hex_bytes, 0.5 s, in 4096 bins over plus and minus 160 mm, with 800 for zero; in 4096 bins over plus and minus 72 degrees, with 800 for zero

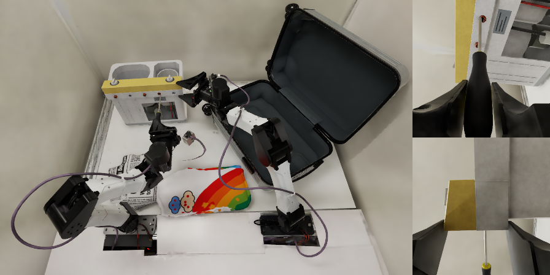R -122 698 677, -81 3 59, 2 100 -3, 70. L -205 712 508, -3 0 100, 19 98 1, 27. Camera 949, -2 85 53, 100 2 0

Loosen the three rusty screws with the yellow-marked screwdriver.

800800800800800800A9A7D87F18578047DD7FEFFF
